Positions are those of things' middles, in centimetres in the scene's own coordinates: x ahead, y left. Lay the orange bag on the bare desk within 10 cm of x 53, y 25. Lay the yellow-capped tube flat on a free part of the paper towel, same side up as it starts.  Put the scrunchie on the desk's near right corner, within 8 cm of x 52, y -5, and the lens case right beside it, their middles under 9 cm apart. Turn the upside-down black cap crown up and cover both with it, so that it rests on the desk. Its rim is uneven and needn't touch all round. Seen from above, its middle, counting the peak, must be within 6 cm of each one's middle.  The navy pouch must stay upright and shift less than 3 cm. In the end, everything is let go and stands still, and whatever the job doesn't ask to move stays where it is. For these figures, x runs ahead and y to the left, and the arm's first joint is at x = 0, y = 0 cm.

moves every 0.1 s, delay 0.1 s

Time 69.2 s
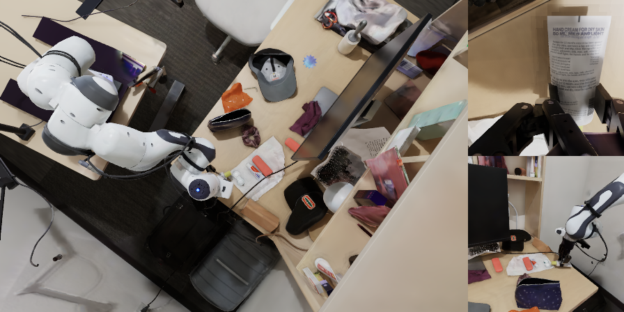C587 R492831250515599506462500592037e407691291

R556478550501535500490
R553481540501537500490
R553482531501538499490
R554486523501540499490
R556490518502541499490
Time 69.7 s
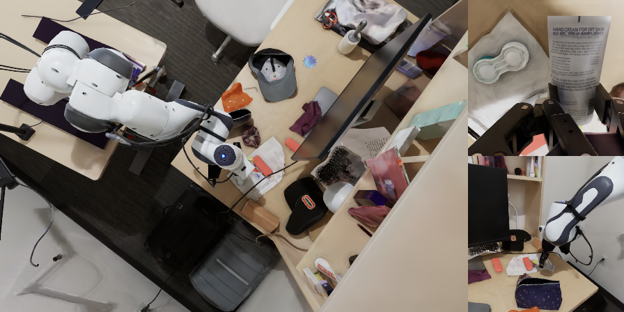C587 R513826268517598497507502600037e419692307

R555495512502542500490
R555498508503543501490
R554500502503543501490
R553502498503543500490
R550504496503541500490
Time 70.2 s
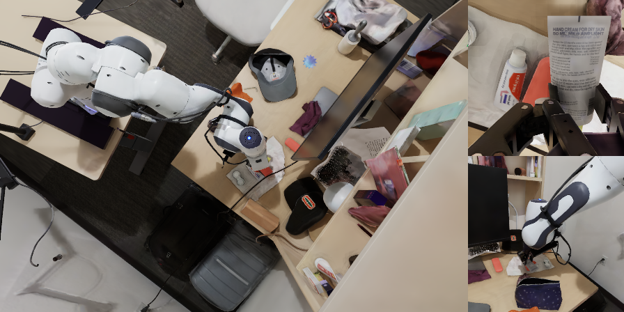C587 R530826272515598489553502585037e428700317

R548506496503540500490
R541509497503534501490
R536512498503529501490
R527517499503522500490
R519522499503518500490
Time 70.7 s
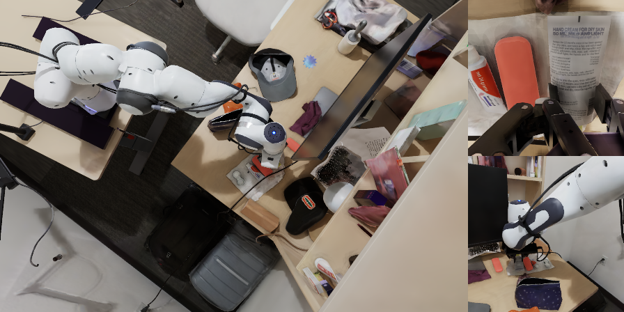C587 R545830270509598483586501552037e437718321

R510523499503512500490
R505522500503508501490
R502512501504504501490
R502502501504503501490
R499501502504502501490
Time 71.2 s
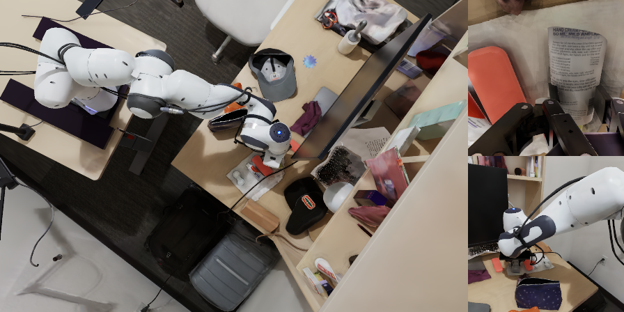C587 R548838270508598481590501544037e439728320

R498501502504502501490
R497501502504502501490
R497501503504502501490
R497501503504502501514
R497501503503501501513
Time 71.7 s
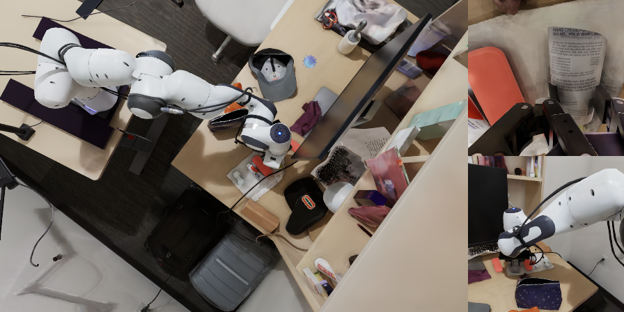C587 R548838270508598482590500543037e439729320

R498501502503500501513
R499500501502499501508
R502496500
R503494499
R502495499
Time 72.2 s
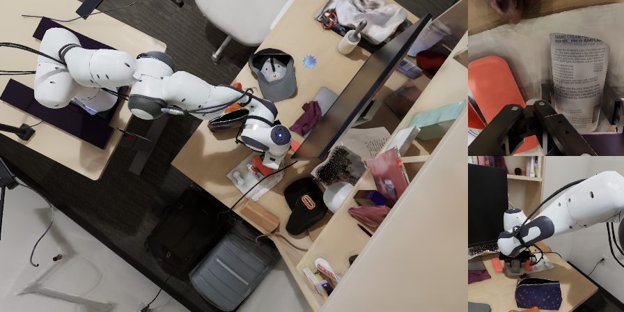C587 R547839270506599484591501542050e439730320

R501497500
hold
hold
R499499501
hold
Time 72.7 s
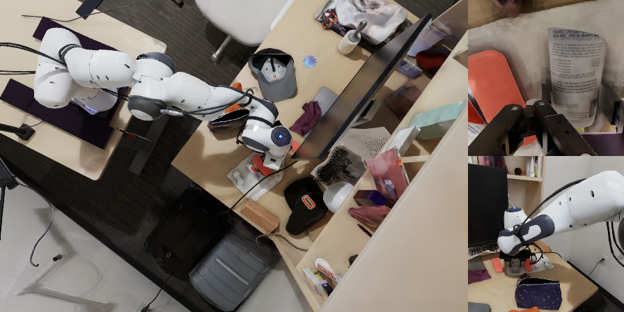C587 R548838270507599485590500543050e439729319

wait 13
R497486500
R495471500
R482456497503498502500
R468447495505496503500
R444455487509494506500
R424466482512492507500
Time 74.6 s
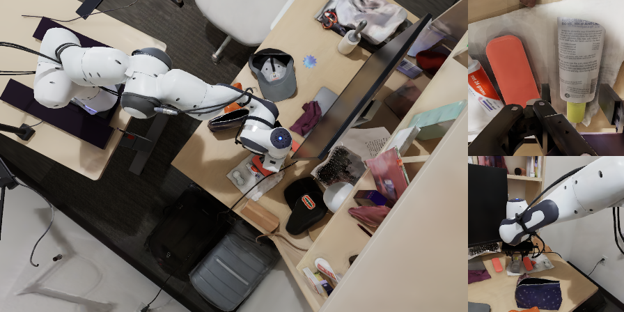C587 R544827268506599487589501545050e437720318

R416482471512493506500
R416492463510495504500
R429502460506497502495
R443507459503499500495
R462509468
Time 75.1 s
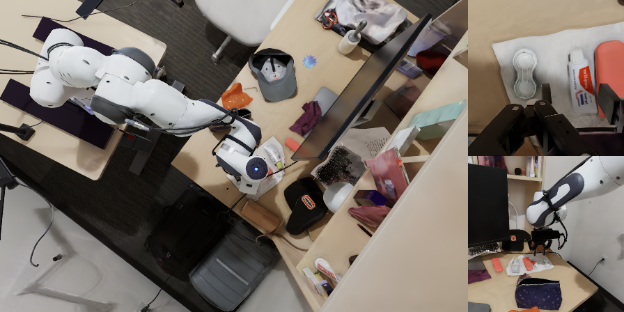C587 R513821251497600499586503552045e427701310

R476509475501500497500
R490506486500500497500
R500502493500500497500
R506500496499501496500
R508499497499501496500
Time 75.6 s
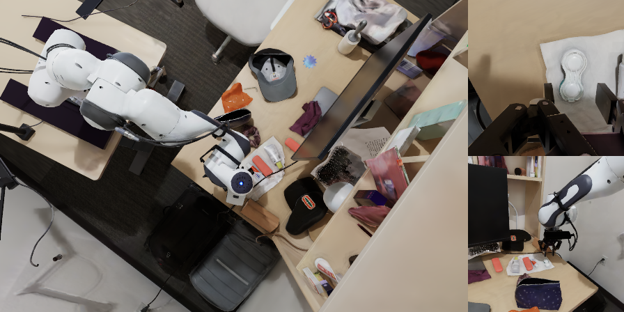C587 R505823246496600501585502553045e424699306

R507499496499501497500
R505500495499501497500
R504500495
R503501496
R501501497
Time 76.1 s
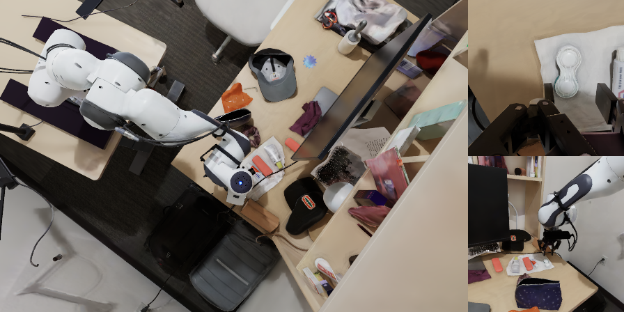C587 R507823246499600500585501552045e424699306

R501501498
hold
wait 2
R501520502
R502539504500502500500
R502551505
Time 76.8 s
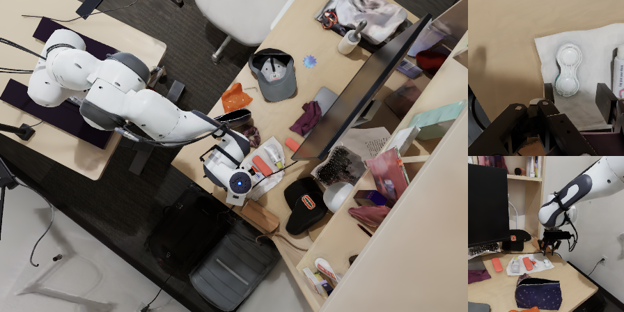C587 R507825246500600500586500552045e424700306

R502557504
R503545501
R505530497
R507511495
R508499494
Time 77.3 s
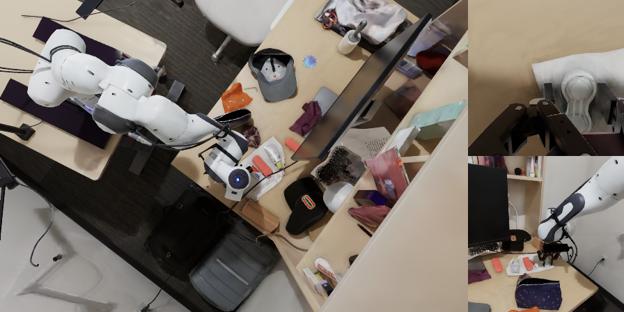C587 R506840248499600500586500551045e427707305

R507498495
R506500497
R505501498
R504502499
R504502499500501501460
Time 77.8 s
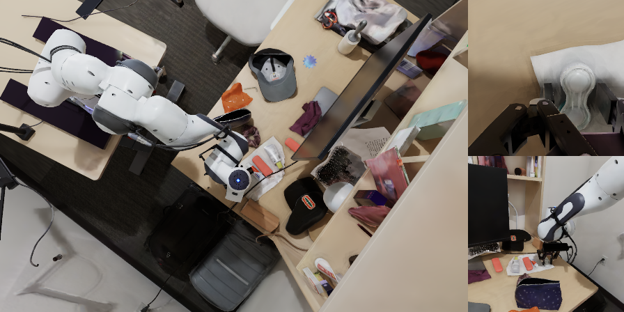C587 R506839247500600500586500551045e427707305

R504502499500501501460
R503502499500501501460
R502503499500501501467
R501503500500501501470
R500503500500501501470
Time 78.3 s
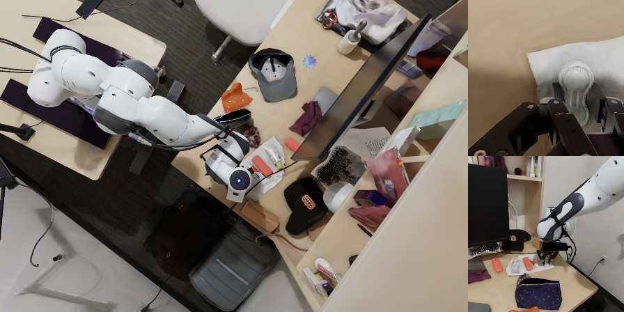C587 R507839247500600500586500551029e428707305

R499503500500501501470
R499503500
R498503500
R498503500
R498503500
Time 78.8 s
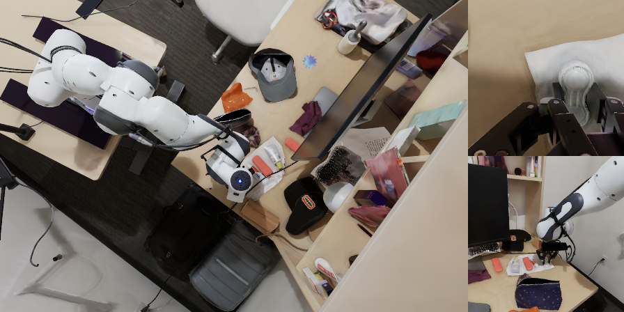C587 R508839247500600500587500550029e427707304

R498503500
R498503500
R498503500
R498503500
R498503500
R498503500
R498503500
R498503500
R496490500500495500490
R495477501500491500490
R486468504500475500490
R476459508500462500490
R466458513500453500490
R457461517500448501490
R453467519500447500490
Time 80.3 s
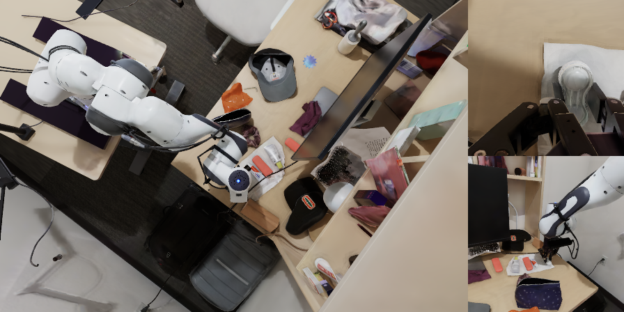C587 R504832247499600500560501580029e423701303

R452473520500447499490
R452479520500447499490
R451484520499447498490
R450488520499447498490
R450491520499447498490
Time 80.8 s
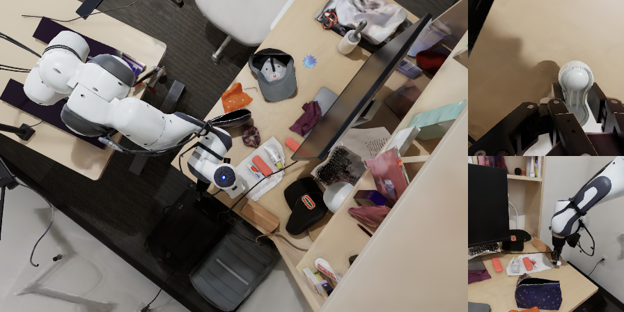C587 R491828251498600501507499600029e415691301

R449493520499447498490
R449494519499446498490
R449496519498446497490
R449497519498447497490
R450498519498448497490
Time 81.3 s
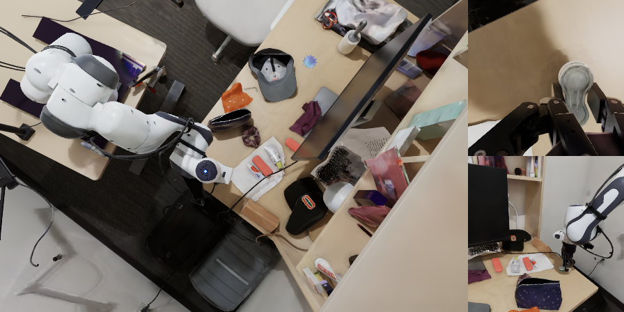C587 R474832256498600501441497581029e406684298

R451498519499449497490
R457497517499453498490
R461496515498458498490
R470497512498464497490
R476499512498469497490
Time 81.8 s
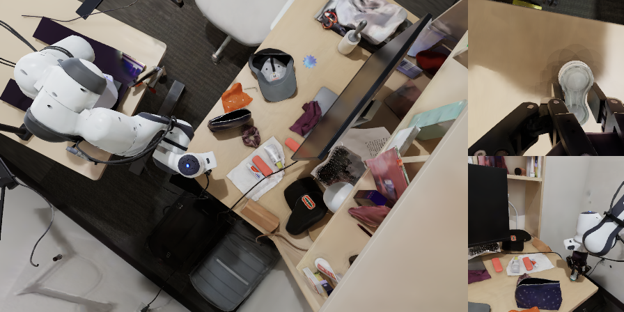C587 R461836260497600502410497543029e400681296

R485504509498477497490
R492508506498484498490
R496506505499490498490
R498504503499494498490
R498500502498495497490
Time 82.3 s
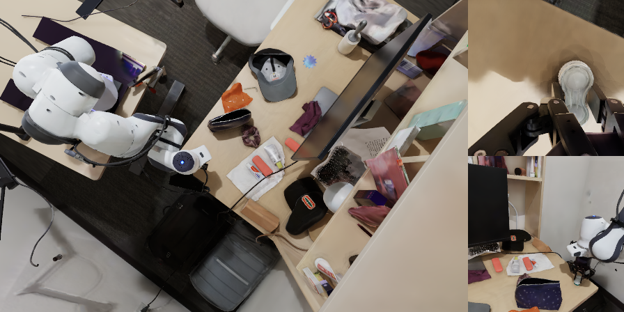C587 R458839262498600501403497525029e399682294

R499498500498495497490
R498499501498495498490
R497498501498495498490
R496498501499496498514
R496498502499497499511
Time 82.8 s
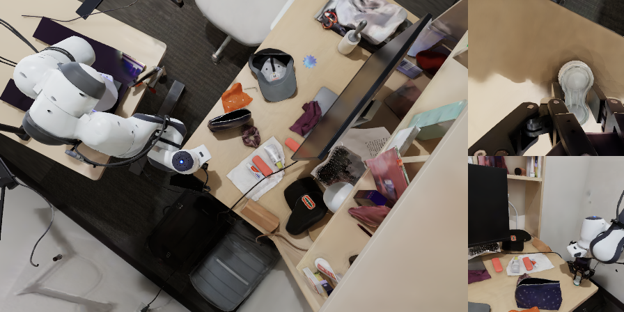C587 R458839262500600500402500522029e399682294

R496498502499499500511
R497497502
R499496501
R501495500
R500495499
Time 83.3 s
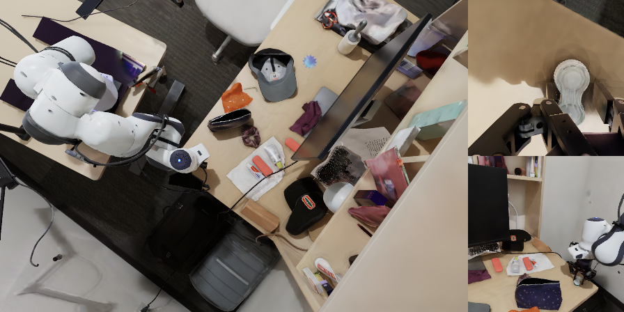C587 R457840263500600500402500520040e399682294

R500496499
R499498500
hold
hold
hold
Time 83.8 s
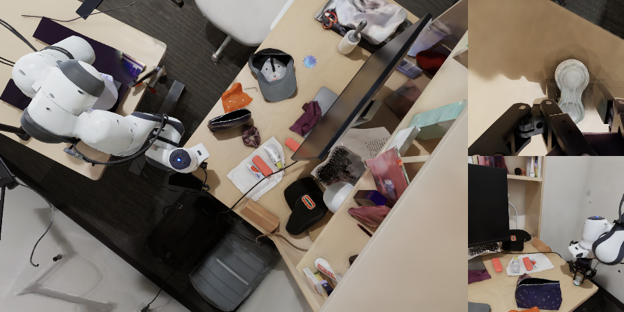C587 R457839262500600499402500520040e399681295

hold
hold
hold
hold
hold
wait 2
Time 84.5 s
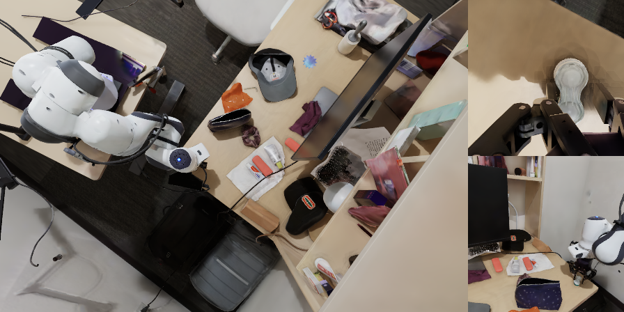C587 R457839263500600499402500521040e399681296

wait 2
R504488501500498500500
R507476502500496500500
R524464510501489500500
R539456518501482500500
R558465528501481499500
R571478534501483499500
R576490538502486499500
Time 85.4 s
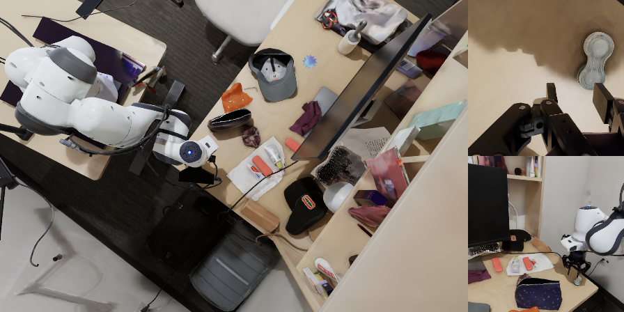C587 R471826270499600498400499505040e399678301

R579498538503488500500
R580504536503490500514
R581507534503492500514
R580508532503493499530
R579508531503494499521
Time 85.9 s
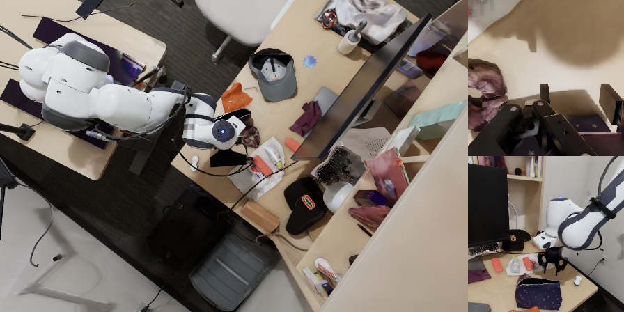C587 R496822283499600498400499492053e408682305

R573509527503494500533
R567509524502495500526
R554510517502496500517
R544510512502496499508
R529510505502497499500
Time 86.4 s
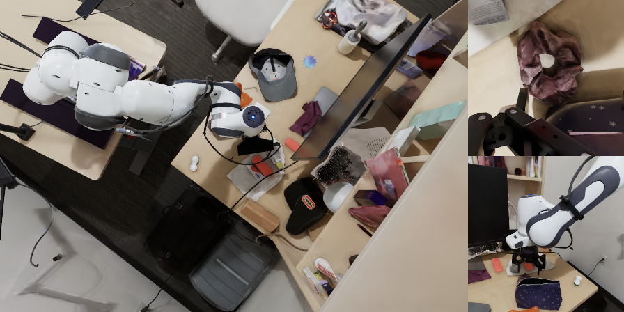C587 R519822295499600498401499484087e419692307

R518510500
R511509498
R508507498
R507506499
R506506499
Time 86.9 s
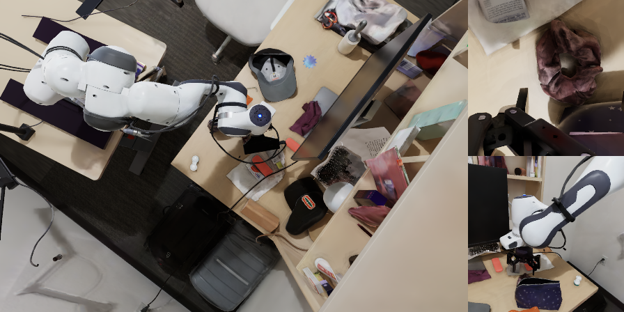C587 R522823295499600498401499483087e421695306

R505506500
R503505500
R502502500
hold
hold
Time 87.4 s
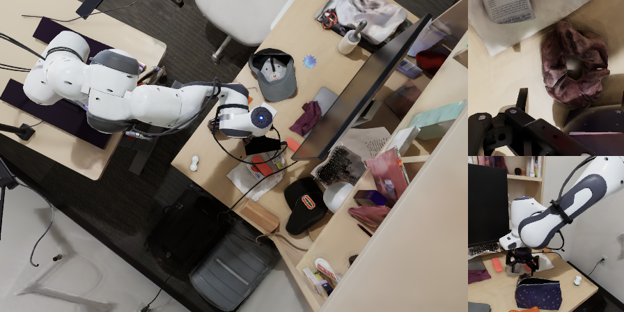C587 R524824295500600500402500483087e422697305

hold
hold
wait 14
R494513496500496501500
R489527493500492501500
R489539491500492500500
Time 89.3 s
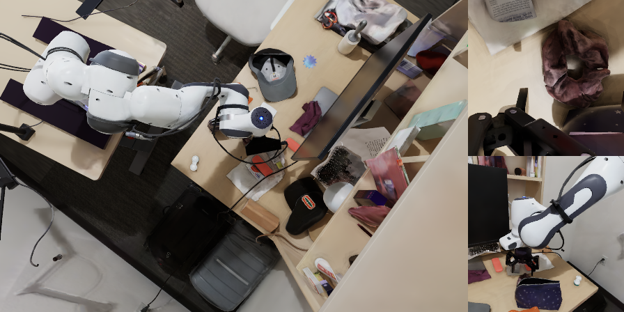C587 R522826295499600500402499479087e423698305

R494548491500493499500
R502548495500497498500
R508544499
R511533501500500497500
R514523500500501497500
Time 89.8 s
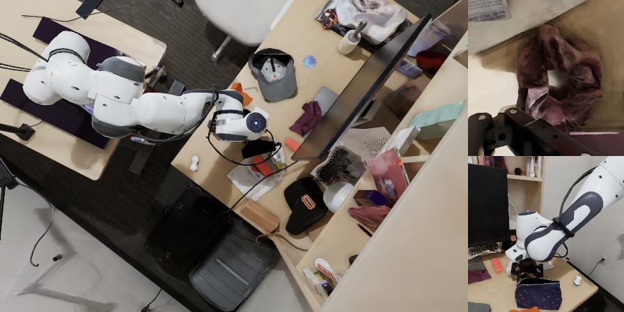C587 R517838293497600500403497474087e424702303

R514513499500501497500
R512509498
R511508498
R511508498
R511508498
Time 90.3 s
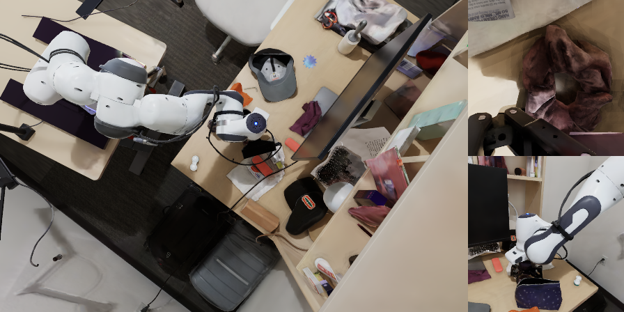C587 R518839294498600500403498474087e425704302

R511509499
R510509499
R510508499
R508507499
R505504499
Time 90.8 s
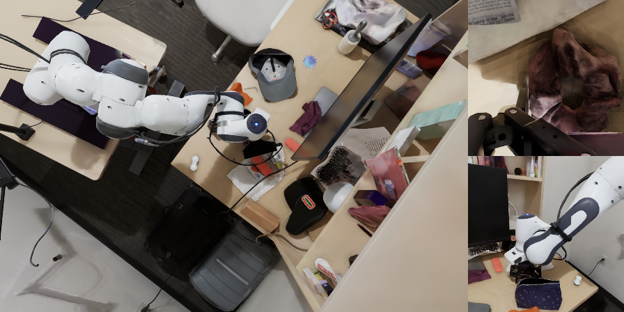C587 R520841294499600501403499474087e426705302

R503501499499501499460
R501499500499501500460
R499498500499501500460
R498498500500501500460
R496500500500500501460
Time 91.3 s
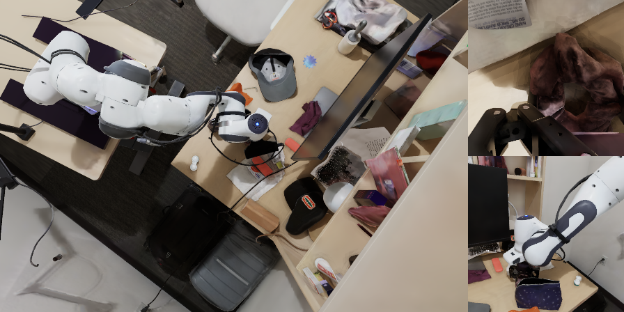C587 R522842293500600500403500475072e426707302

R496500500500500501460
R496499501500500501460
R496499501
R496499501
R496499501
R496499501
R496499501
R496499501
R496499501
R497499501
R497499500
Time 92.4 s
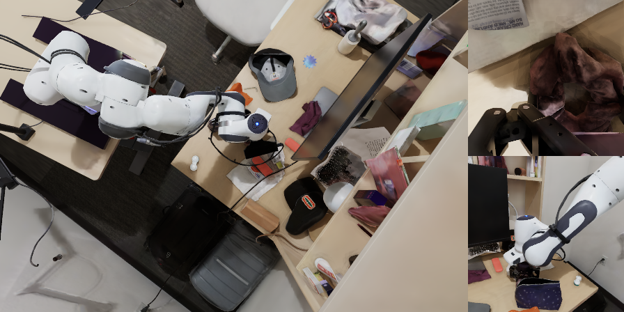C587 R522842293500600500403500475072e426707303

hold
hold
hold
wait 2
R500489491
R500479483
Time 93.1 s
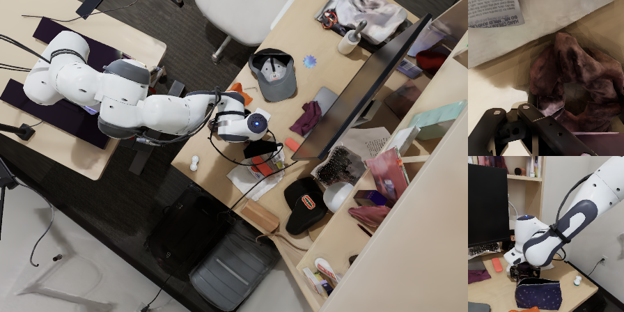C587 R520842293499600500403499475072e425705302

R485468472500503499490
R471460464501503499490
R450463463501504499490
R434468466501504499490
R427475470502505498490
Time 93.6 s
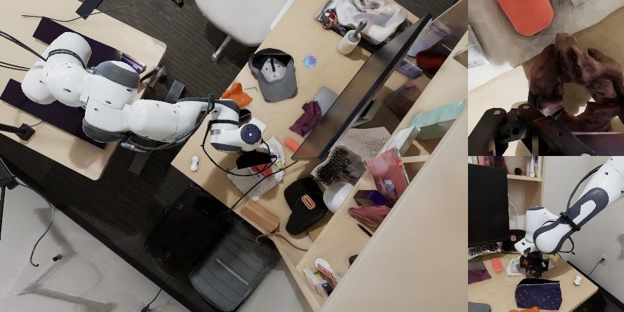C587 R509832278497600498402497482072e417697298

R426479474502506497490
R430485475502507497490
R435490475502509496490
R449503476502510496490
R460514477501512496490
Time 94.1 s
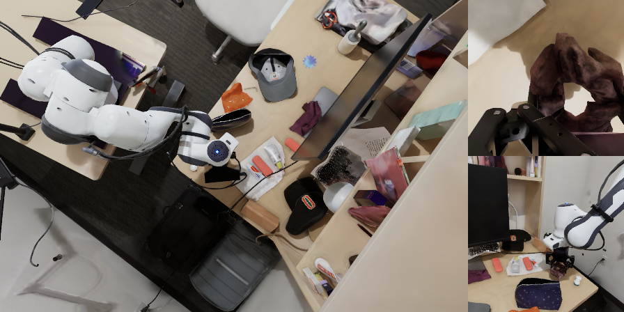C587 R480829266496600499400496494071e404685295

R478524483501510496490
R493531490501508495490
R507529497501505495490
R515528500500502495490
R518520500500501496490
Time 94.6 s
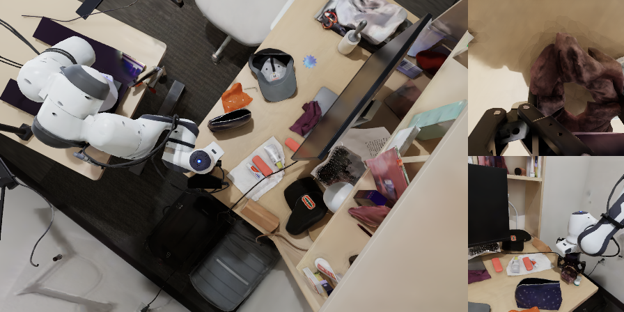C587 R471838263497600501400497503071e402685293

R519512497499500497490
R518510496499500497490
R517510496499500497490
R517510496499501497490
R517510496500501497490
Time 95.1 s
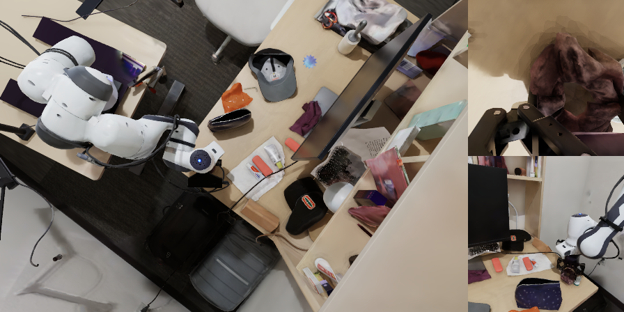C587 R471839263497600500400497503071e403686292

R515510496500500497514
R513510497500500497513
R512510497500500497513
R512509497500500497507
R508506496
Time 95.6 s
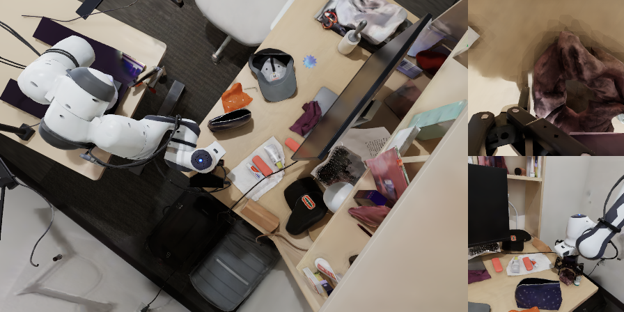C587 R473840263498600500400498503085e404687292

R507506497
R507506497
R507506497
R507506497
R507506497
R507506497
R507506497
R507506497
R507506497
R507506497
R507506497
R507506497
R507506497
R507506497
R504493499
R501481501499500497500
R501462505498499496500
R501443510496498496500
R499425522493497495500
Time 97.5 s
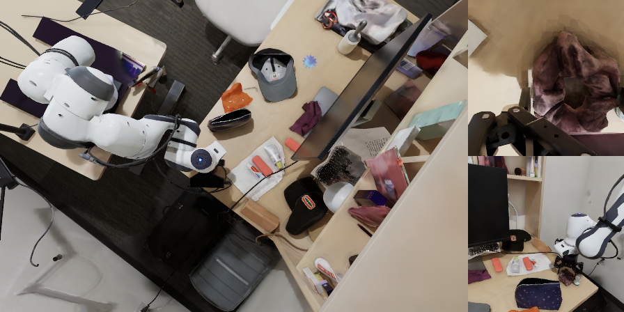C587 R475836263501600499400501502084e402684296

R496414532490496495500
R492415546487494494500
R489420556484493494500
R488430565481491493500
R488439569479491492500
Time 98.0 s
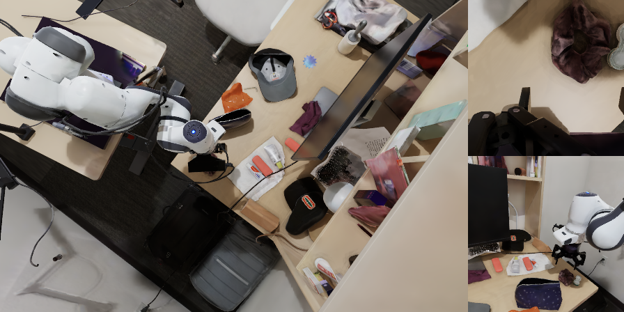C587 R478810278509598484401508493084e392669313

R489449571479490491500
R491456570480489490500
R496466571482487489500
R501472571483485489500
R507484570486483489500
